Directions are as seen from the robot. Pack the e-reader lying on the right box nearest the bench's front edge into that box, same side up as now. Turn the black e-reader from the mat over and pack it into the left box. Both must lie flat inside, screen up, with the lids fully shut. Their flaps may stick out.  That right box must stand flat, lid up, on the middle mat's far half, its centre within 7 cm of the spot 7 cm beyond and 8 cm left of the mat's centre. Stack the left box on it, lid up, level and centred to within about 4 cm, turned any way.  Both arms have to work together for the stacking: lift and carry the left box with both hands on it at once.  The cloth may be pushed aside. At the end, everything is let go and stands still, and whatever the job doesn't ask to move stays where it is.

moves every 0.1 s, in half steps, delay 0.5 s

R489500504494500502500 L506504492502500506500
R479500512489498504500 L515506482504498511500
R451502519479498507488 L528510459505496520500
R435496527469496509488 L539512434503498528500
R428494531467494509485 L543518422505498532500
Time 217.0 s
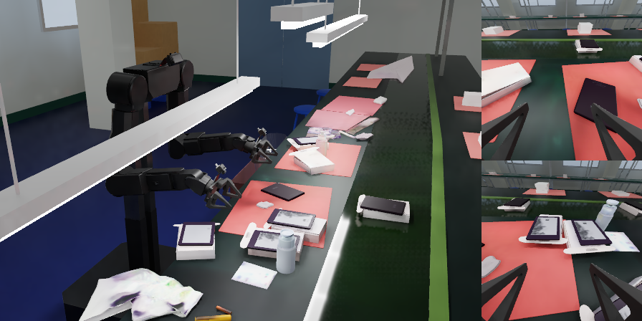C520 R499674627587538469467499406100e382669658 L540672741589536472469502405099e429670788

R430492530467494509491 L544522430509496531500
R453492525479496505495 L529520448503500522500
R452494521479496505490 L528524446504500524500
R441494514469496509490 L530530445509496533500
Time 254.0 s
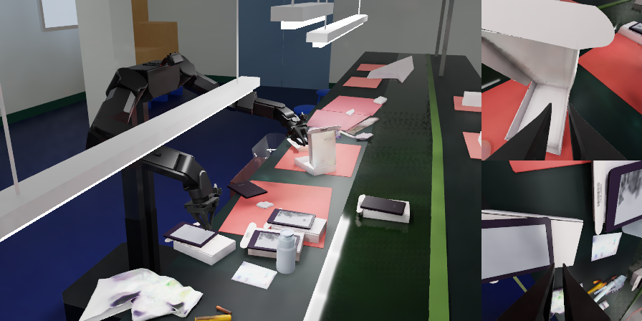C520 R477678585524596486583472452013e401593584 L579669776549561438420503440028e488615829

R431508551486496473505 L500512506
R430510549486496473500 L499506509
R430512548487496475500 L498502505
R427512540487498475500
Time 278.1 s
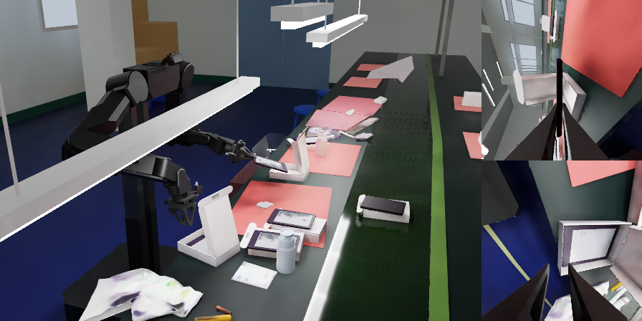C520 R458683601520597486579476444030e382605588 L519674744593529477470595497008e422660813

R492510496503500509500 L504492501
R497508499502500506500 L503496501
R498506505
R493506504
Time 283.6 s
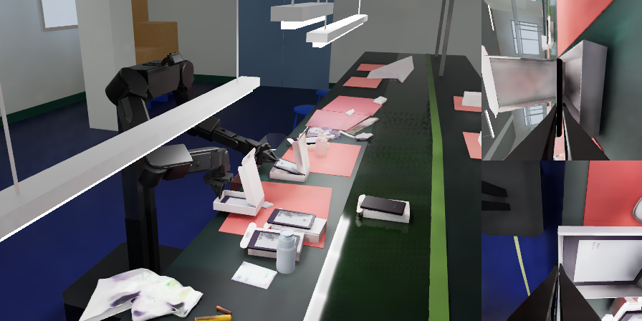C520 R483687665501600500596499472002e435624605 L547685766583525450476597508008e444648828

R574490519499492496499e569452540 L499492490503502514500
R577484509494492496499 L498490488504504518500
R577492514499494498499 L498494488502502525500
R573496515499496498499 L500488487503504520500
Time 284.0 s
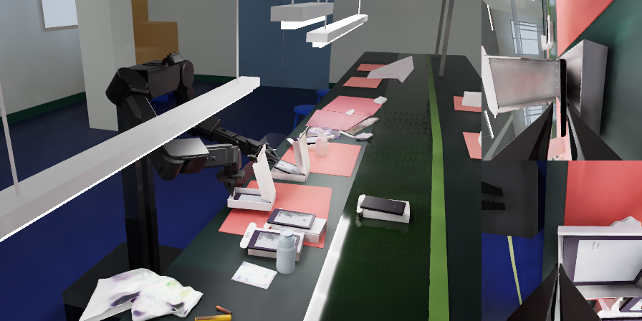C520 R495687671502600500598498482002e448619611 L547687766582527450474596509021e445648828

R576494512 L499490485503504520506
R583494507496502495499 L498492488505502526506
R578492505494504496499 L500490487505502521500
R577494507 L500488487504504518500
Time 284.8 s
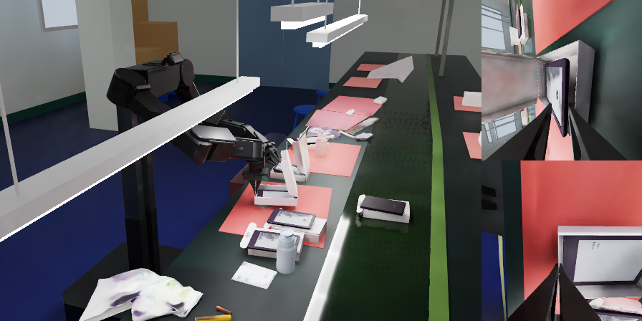C520 R519688681501600502600499493002e469611630 L548689767568557455443581516026e453642831

R547516490495506498499 L477476506
R530510488495506498499 L478470510
R516508484 L477470508492492503500
R513508476495504498499 L473476503487484506500e463522496
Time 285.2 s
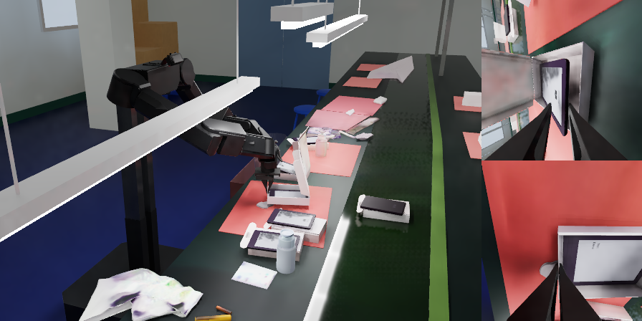C520 R531690685502600503600499494002e477608644 L547688766560567456434573519026e458640832

R509508476495504498499 L476476491482478510500e459542478
R509506476495504498499 L476476479475474513500
R507506477495506498515 L485480474474472511505
R507506477493506498515 L488488477476470510505
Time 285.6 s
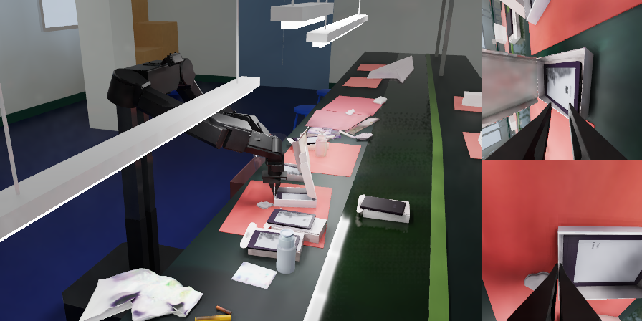C520 R537694688502600503600499494002e481607657 L545682768560568456432571518026e457638833

R502500480496504501525 L489498468474470511500
R501492489498502501516 L491502461475472513500
R503474497500500500508 L496504459475472513500
R504460501 L503502461474470511500
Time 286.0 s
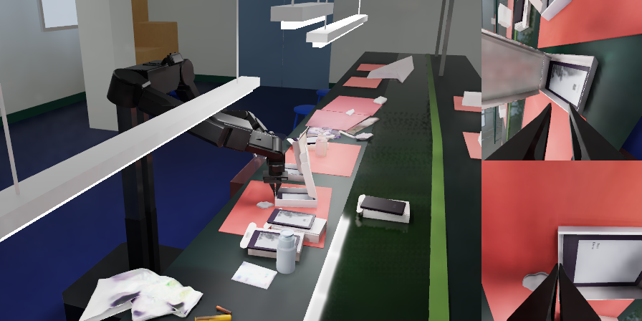C520 R538694688502600503600498494003e482606659 L543676768563567460426567497027e451644830

R509452501 L506500462474470509500
R513452494 L502504461474470511500
R509466495 L500508462475470513500
R506480498 L503506459474472511500
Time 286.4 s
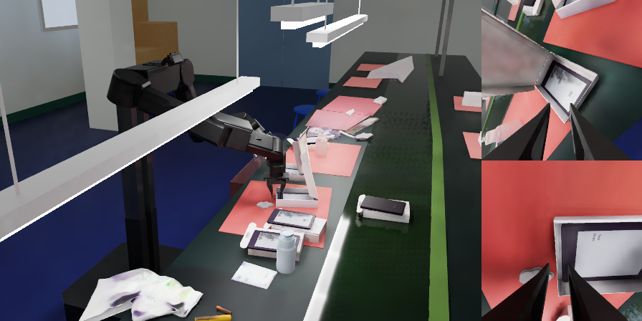C520 R539695684502600499600498492029e482606658 L542677763565567465424558471030e446655818

R506484500 L503506461472472512500
R506486498 L502508463473470514500
R508486497 L503516467475470513500
R508486497 L506522468475470513500
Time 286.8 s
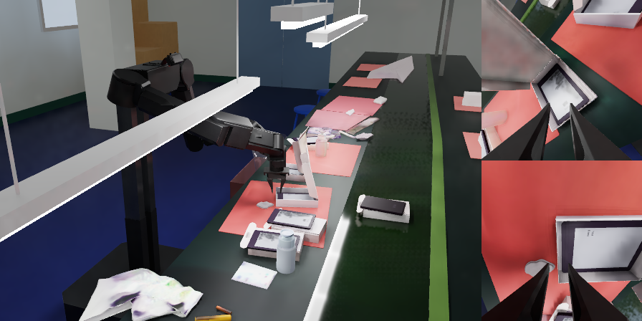C520 R539689685502600498600498493030e482604655 L544677757568567471431547445030e444663803

R508486497 L504534475476470517505
R505490496 L505536477478474516505e494506447
R501496497 L503532484485484512500e497502473
L499528484491490510500
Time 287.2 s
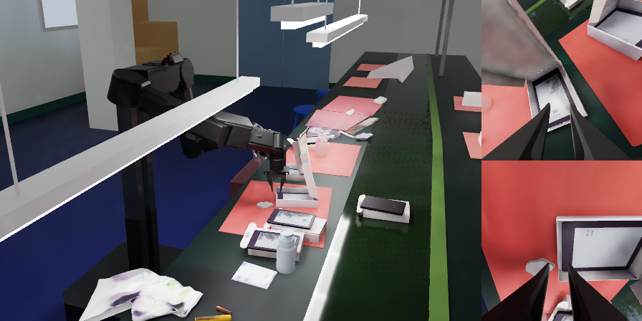C520 R539688685502600499600498493030e482604655 L545676751570567475443532424030e442669788

L499526484488488508500
L500524477486488509500
L500526483489488510500
L501526489489486510500e501500491
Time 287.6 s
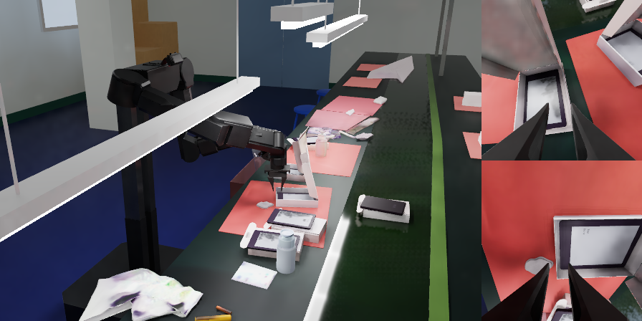C520 R540687684503600500600497493030e482603654 L548679748570568480459516410034e442671775

L500526487488486508500e501500497
L494524477494498506500
L492520484498502505500
L494514487
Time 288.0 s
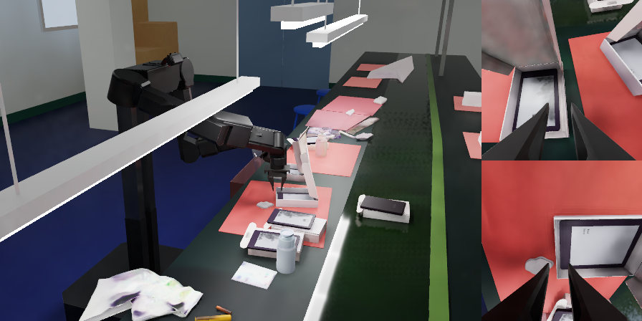C520 R540687685503600500600497493030e482603654 L549681746570569482467509406034e442671771

L494512487
L494514487
L494514487
L495510491
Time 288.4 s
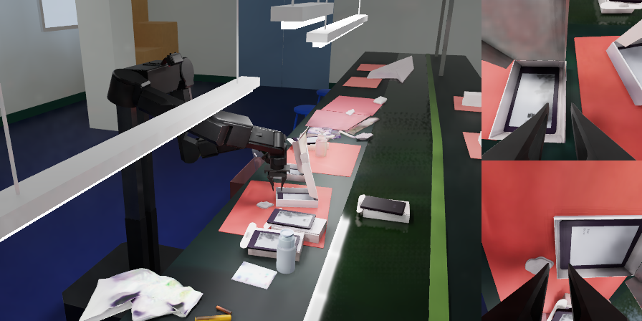C520 R540687685503600500600497493030e482603654 L550683746569571484475503403034e443671770

L496506493
L496506495
L494506496
L497502497
hold
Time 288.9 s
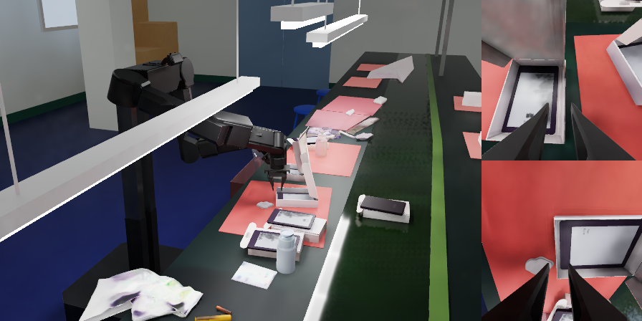C520 R540687685503600500600497493030e482603654 L550684745569571484475503403034e443671770

hold
hold
R498492501501506497500 L500504500
R496484501503512497500 L500510500
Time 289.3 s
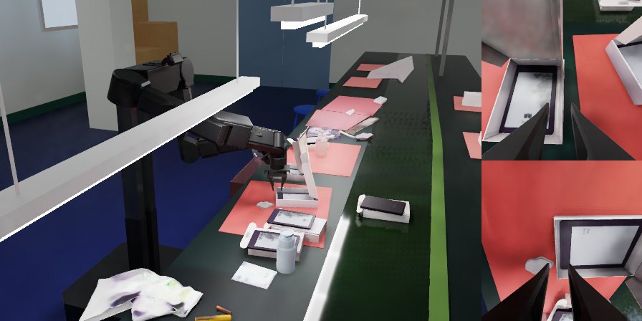C520 R540687685503600500600497493030e482603653 L550685745568571483475502403034e443671769

R491470503507518496494 L502522499
R486462509511526494494 L502532499e504498524
R481458517514528493491 L500540500501502504496e506498530
R477456519512530492494 L500544506505506502500
R480452522512528492492 L501538515
R484450522514526491495 L498532511
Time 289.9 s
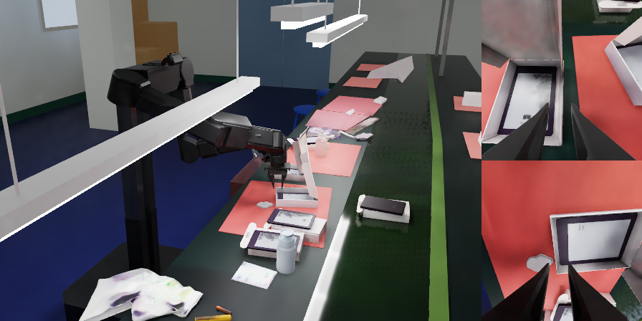C520 R540683684505600500599495484028e480603648 L550685744569570483474502403034e443671770

R498452513514530491500 L497518510
R503454508512530492500 L497512510
R509456501510532492500e493484481 L498508511503500501484e504498524
R513456502512532492500e499478485 L499508511503500501484e505498526
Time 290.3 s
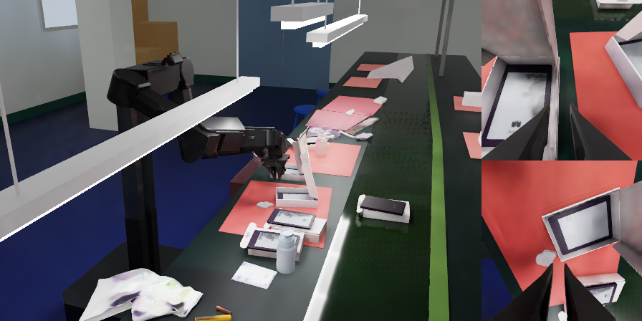C520 R539673683512599504591491459016e474606636 L551691742569570481473500404031e444671772

R520450491505532490500 L498508513504500501477
R521446493507532491500 L498506511503500501486
R520446497509532490495 L496502508497500503500
R523444494509534489495e507470496 L498496507493500504500
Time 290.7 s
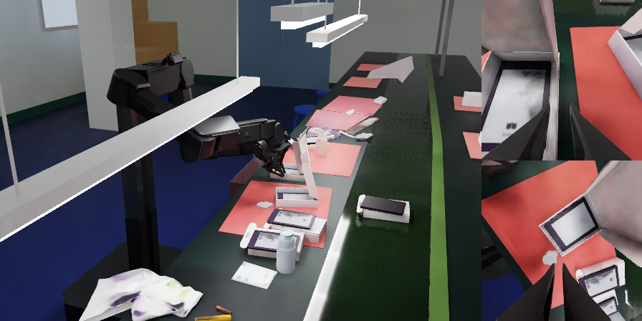C520 R540662684519598509576490436012e471607630 L551693742568570480473500404027e444670773

R527444497509532489493e510462499 L499488511487498505500
R529446492504530488500 L502478512483498506497
R535468496507532491500 L501474510484496503497e504498511
R541478507508532493500 L504470507485492501497e503498508
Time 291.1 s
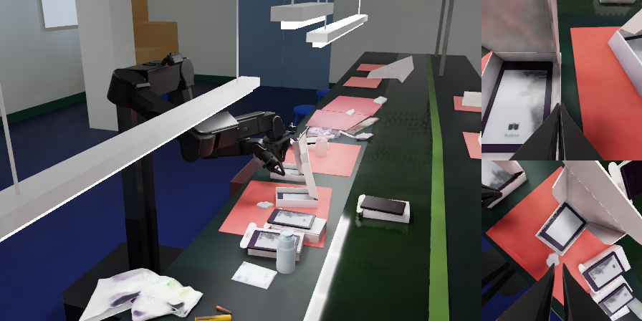C520 R544653682527596509556492418010e470604628 L551693742568570480472500404003e444670775

R553482513508532493500e530480545 L494478489492488501497
R562482515507532491500e533476552 L486482473496486499497
R568486500502524495500 L478486455495484498497
R568502500501516497500 L472488442495482498497
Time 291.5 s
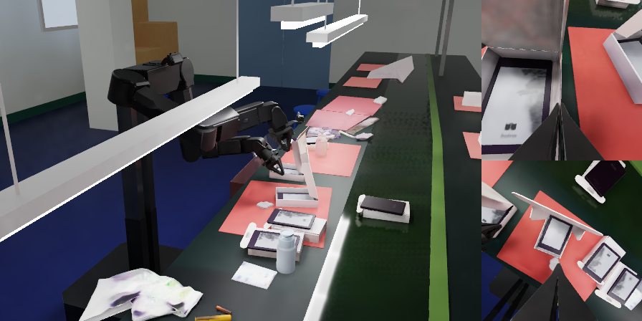C520 R549642679536593507532495405000e472599628 L550692743565571473472490405004e444670775

R567520498500512500500 L471488434496482499497e480502460
R567526498501506502500 L472486431495484498497e488500470
R550544498501506502500 L475486439499488496497
R535554492499508503500 L473488441496486499497
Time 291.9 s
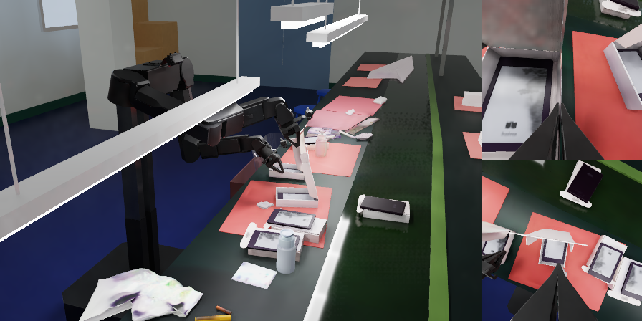C520 R560637679543590504509500400000e476597634 L550690742566571477481486403003e443671772

R499556496 L476486443495488498497e497498473
R467558503499502504500 L481488450495488498497e505498490
R440556516501492502500 L484496461499496498497
R429548510500490500500 L492498477502496499497
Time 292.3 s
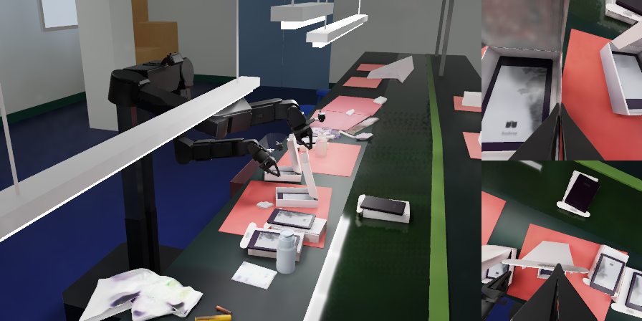C520 R572641679545589503506500400000e480595644 L545690733569571487496486401004e439671764

R451530506497492499500 L493500481e520500516
R453534516497488497500 L496504482504500501497e531500529
R448544520496488495500 L504508488513506500497
R451546519498488501500 L505508496509502501497
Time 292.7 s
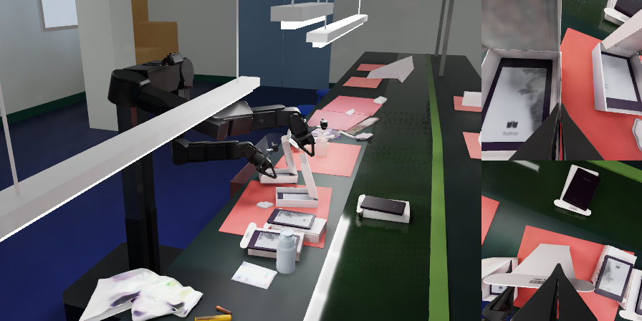C520 R572649679545589503502502400000e480598646 L541689724571570493506484401003e438671758

R455558511498490501500 L505508496509500501497
R458558514497490497500 L505512496515500499497e539496522
R460552514497490499500 L507508496510498499497e544494529
R463564515498490501500 L507508496509504501497
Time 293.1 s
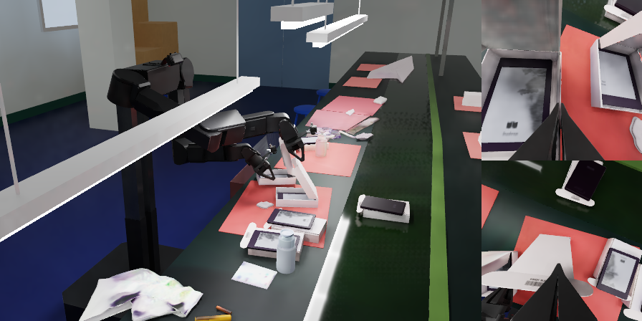C520 R562653679547588505506502400000e475606637 L538690722570571496507487401003e440671760

R469566513497488499500 L507510496509502501497
R470558510496492501500 L505508496507500502497
R470568510497492503500e480542505 L503510497e529494516
R477570514497488499500e479544507 L505510496e531494521
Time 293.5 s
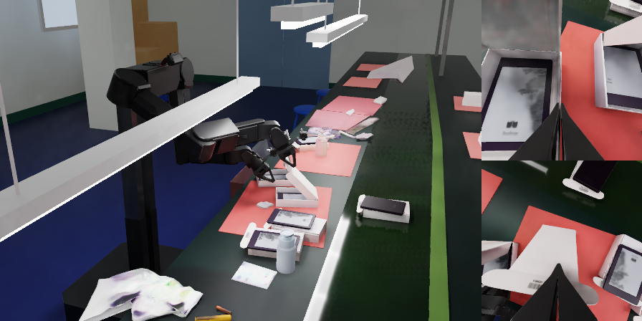C520 R555661681548587508512502401000e470613633 L538692721570571502508494401003e443670761

R477562508 L503508497
R483560500499498504500 L502510499503502501517
R489560499496496501500 L502508499503502501517
R487566498 L499498498501502502529
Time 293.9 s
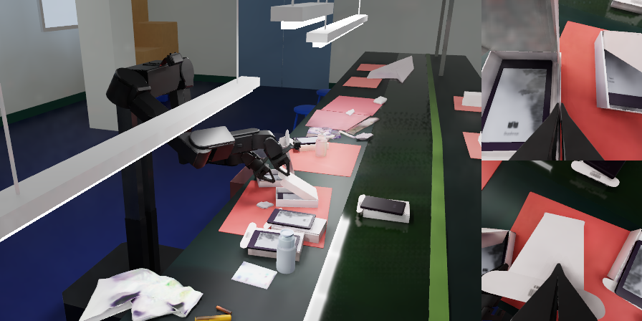C520 R550671683549587510519501402000e467619632 L539692721570571504509498400003e446670763

R485568505498500505500 L502476499499500498518e524494519
R487558506 L497452499499500496509e525494523
R491548510 L496434501500502494500
R491540516 L491412505497504492500
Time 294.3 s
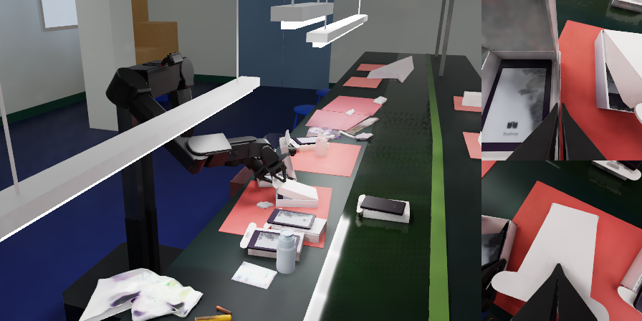C520 R547679686550586515525502403000e464624633 L539694721570572505508499400011e449669766

R491536518 L485406505495508498500
R493530515 L493422511496506495500
R494518513 L498422513496508495500
R492514513 L493418515496512501500
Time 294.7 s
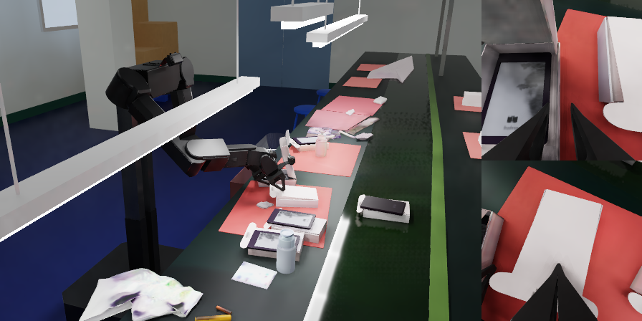C520 R546687684549586514523502403000e463627633 L536693721566575506507501400033e452669769

R492510513 L501402523497510497500
R493498515 L510398524496510495494
R494486513 L514400523495510498494e488506464
R496478514 L515406526494510500500e417526351
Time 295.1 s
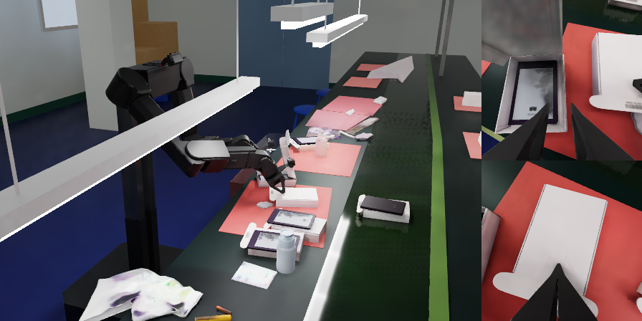C520 R546690685549586514523502403000e462628634 L533682723564577503503502400033e454668773

R503482514 L502440512483496500500
R504488507 L490478501481488500500
L500492523
L499492515
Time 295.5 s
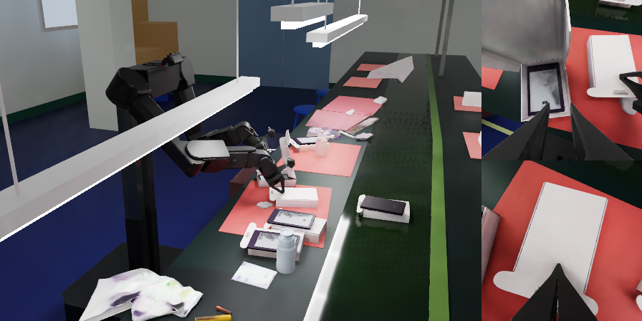C520 R545689685548587513523502403000e463628634 L532669727560580500492506400030e458666776

L497492510
L497492510
L499494509
L500494506
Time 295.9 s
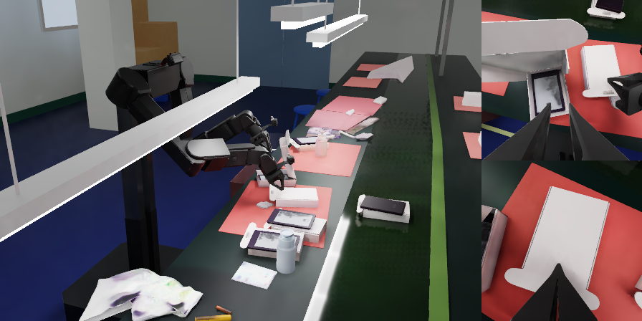C520 R545687687548587514524503403000e463628634 L534660728559581495489501401028e449669758

L501496504
L501498502
hold
hold
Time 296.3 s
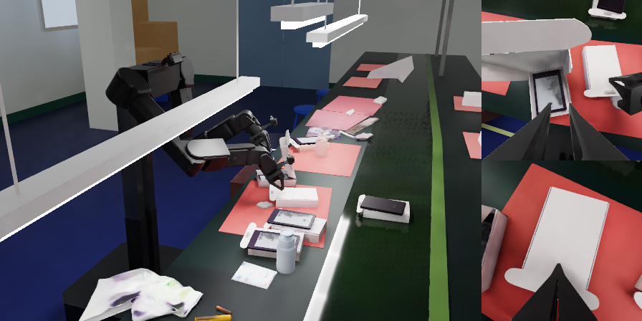C520 R545687687548587514524502403000e463628634 L533659729559580495490501401028e448669758

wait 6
L500496506499506498492
L498492511499512496492
L494482525497522492500
L492476532495530491500
L497468546498528488500e513494599
L498466543499528490500e520488601
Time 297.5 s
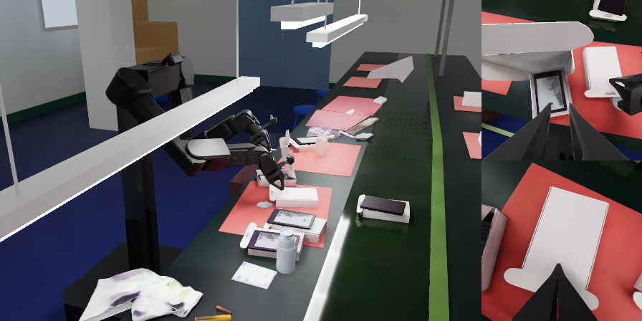C520 R545687686548587513524502403000e463627634 L533659729560580495490501400026e448669760

L511454532503520497500
L524444521504508505500
L544434512523508507500e738260693
L554426496520498508500e706260588
